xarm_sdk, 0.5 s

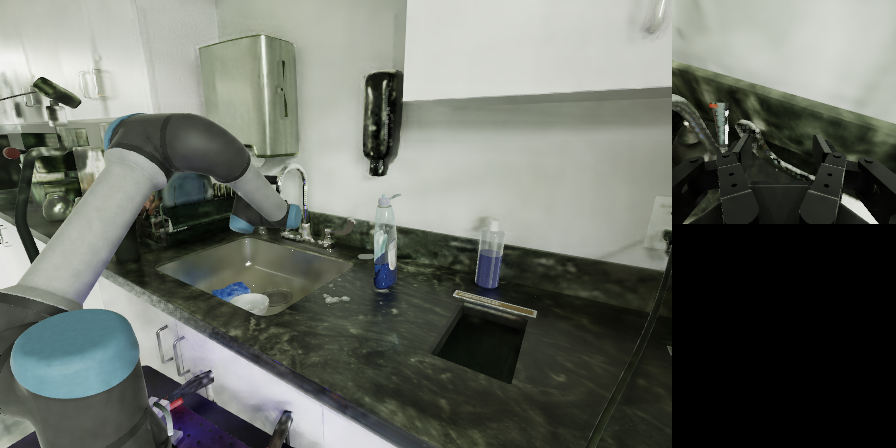R 801 443 101, 77 32 -55, 38 -93 0, 55. Camera -109 -457 410, 79 54 -28, 56 -83 -1
arm.set_servo_cartesian([801.3, 443.0, 101.4, -180.0, -56.6, 22.2])
arm.set_gripper_position(551)

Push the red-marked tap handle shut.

arm.set_servo_cartesian([808.7, 441.5, 96.5, -180.1, -56.3, 22.3])
arm.set_gripper_position(550)
